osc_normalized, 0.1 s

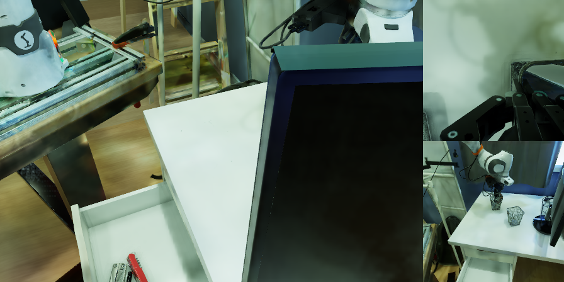R 534 374 106, -16 12 -98, 8 99 11, 5. Camera 717 -219 501, -48 55 -68, 75 66 0

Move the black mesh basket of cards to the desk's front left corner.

[-0.002, 0.002, 0.029, 0.004, 0.001, -0.001, 1.00]
